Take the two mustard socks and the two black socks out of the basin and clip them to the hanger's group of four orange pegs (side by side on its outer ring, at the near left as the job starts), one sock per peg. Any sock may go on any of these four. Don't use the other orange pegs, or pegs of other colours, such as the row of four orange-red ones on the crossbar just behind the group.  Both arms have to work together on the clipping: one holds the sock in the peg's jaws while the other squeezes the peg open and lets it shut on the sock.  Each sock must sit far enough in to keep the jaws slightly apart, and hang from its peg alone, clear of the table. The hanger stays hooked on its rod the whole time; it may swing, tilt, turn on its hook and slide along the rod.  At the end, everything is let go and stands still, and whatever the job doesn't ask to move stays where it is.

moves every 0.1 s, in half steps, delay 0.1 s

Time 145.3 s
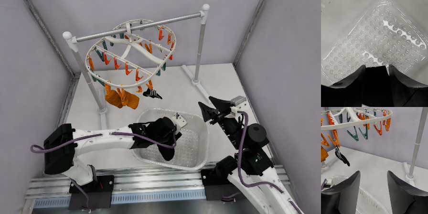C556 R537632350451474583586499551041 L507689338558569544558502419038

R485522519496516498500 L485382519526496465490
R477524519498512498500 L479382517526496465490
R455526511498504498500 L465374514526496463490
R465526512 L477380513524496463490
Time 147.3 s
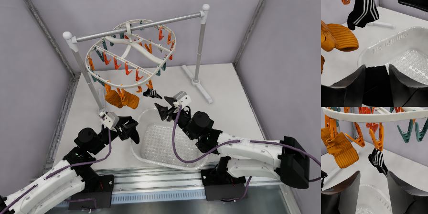C556 R493642358436482574576495565041 L463661346570496571571501430038

R464472494503488512500 L483428477530516470490
R470470494503488512500 L485430475528516472490
R468472496503488512500 L479436477528512472490
R470478496501490510500 L479442479525510475490
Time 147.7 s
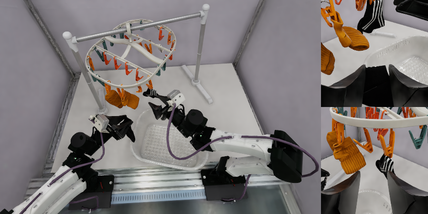C556 R487642359433480571573496568041 L458659347569484570571500430038

R476480495501490510500 L490440473525512477490
R480478495501492510500 L489440475525512479490
R480476495501492510500 L489442475525510481490
R480478495501492510500 L487446477523510481490
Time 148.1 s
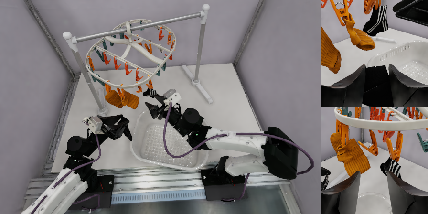C556 R484642359431480570572496570041 L454659347568477569571498430038

R480478495502492508500 L489448477523510483490
R486480493500492508500 L495448476521510485490
R490478493500494508500 L503452476519510489490
R496480492500494508500 L507454478517508491490
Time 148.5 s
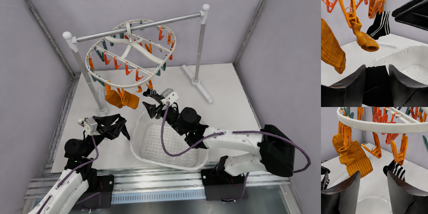C556 R481642360430480568570496571041 L452657347567471568571498429038

R496482492500496508500 L505460480514506493490
R496484492500496506500 L505464482512506493490
R498484494500496506500 L503464484512506493490
R498486494500496506500 L503468486510504495490
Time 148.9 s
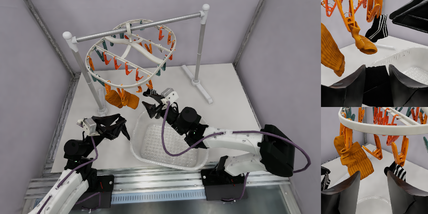C556 R481641359430479568570497572041 L452656346568468566570499428038

R500488496 L503474488508504496490
R502492496 L502482492506502496490
R502492498 L500490498
R504492498 L500494500
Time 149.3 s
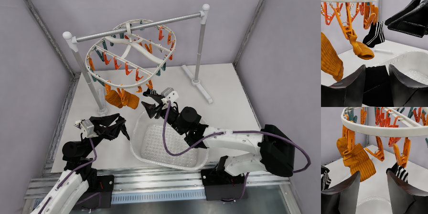C556 R480640359429479567569499573041 L452652344568464563568500427038

R504492500
R504494500 L502502504
L502502504
hold
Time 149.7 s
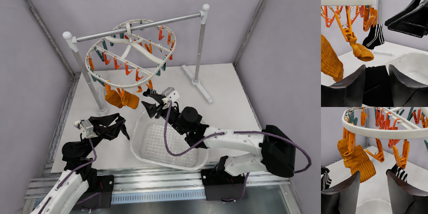C556 R481639358429478567569499573041 L452652344568463563568501427038

hold
L496496502
L496496502
L498496502
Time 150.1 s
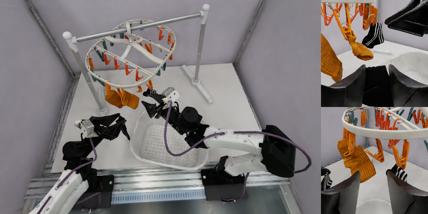C556 R481639358429477567569499573041 L452652344568464563568500427038

L498496500
L498496500
hold
hold
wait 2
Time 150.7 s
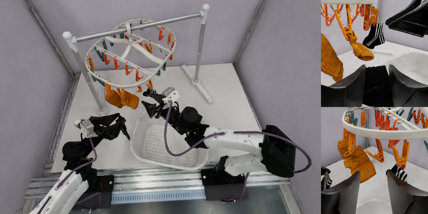C556 R481639358429477567569499573041 L452652344568463564568500427038

hold
R488494507
R477484513
R467482524
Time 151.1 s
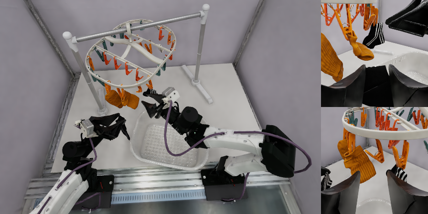C556 R480638359429477567569499573041 L452652344568464564568500427038

R462490530
R471508524
R475512525498500494500
R481512525498502494500
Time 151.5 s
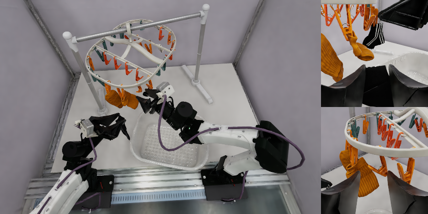C556 R475634361429475566568500573041 L452652344568464564568500427038

R480508529
R487508523
R489508521
R489508519
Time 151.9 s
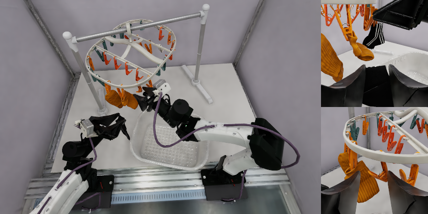C556 R473634363429475566568499573041 L452652344568464564568500427038

R487510521
R487512523496502496500
R489514521496502494500
R491514520496502496500
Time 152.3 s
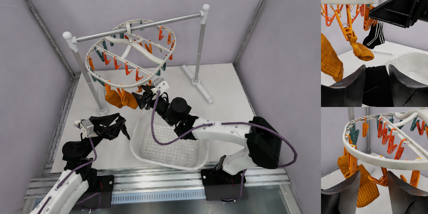C556 R471633365429475566568499573041 L452652344568464564568500427038

R493514516496502496500
R495518514496502494500
R497518512496500494500
R497518512496500494500
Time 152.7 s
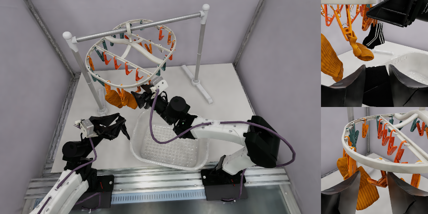C556 R470632366429474566568499573041 L452652344568464564568500427038

R497518512496502494500
R497518510496502496500
R496516506
R500510504
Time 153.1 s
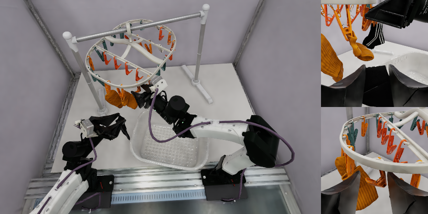C556 R470633367429476566568499573041 L452652344568464564568500427038

R502504502
hold
hold
hold
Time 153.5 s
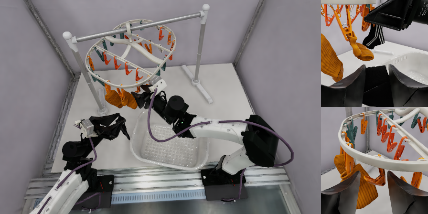C556 R470635367429477566568499573041 L452652344568464564568500427038

R500498504500500500487
R497498510500500500487
R499498510500500500484
R496502504500498500490
